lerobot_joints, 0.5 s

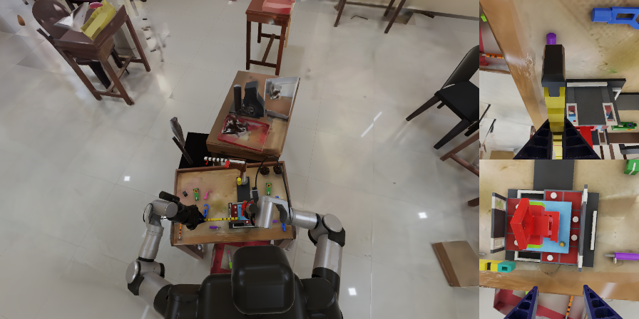R joints -67 -38 47 -115 -58 100 -16, 377 -47 212, 32 12 -94, 9 -99 -9, 41. L joints -29 50 -8 -90 82 92 -20, 374 217 139, 1 -49 -87, 100 1 0, 10. Camera 51 19 1338, 50 -1 -87, -4 -100 -2
{"right_j1.pos": -67.3, "right_j2.pos": -38.2, "right_j3.pos": 46.6, "right_j4.pos": -115.2, "right_j5.pos": -58.4, "right_j6.pos": 100.1, "right_j7.pos": -16.1, "right_grip.pos": 40, "left_j1.pos": -29.4, "left_j2.pos": 49.8, "left_j3.pos": -8.3, "left_j4.pos": -90.1, "left_j5.pos": 81.9, "left_j6.pos": 91.8, "left_j7.pos": -19.7, "left_grip.pos": 9}

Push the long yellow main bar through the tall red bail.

{"right_j1.pos": -80.1, "right_j2.pos": -27.7, "right_j3.pos": 56.0, "right_j4.pos": -94.8, "right_j5.pos": -61.6, "right_j6.pos": 98.6, "right_j7.pos": -12.1, "right_grip.pos": 39, "left_j1.pos": -36.4, "left_j2.pos": 51.2, "left_j3.pos": -12.3, "left_j4.pos": -81.4, "left_j5.pos": 84.3, "left_j6.pos": 91.1, "left_j7.pos": -16.8, "left_grip.pos": 0}
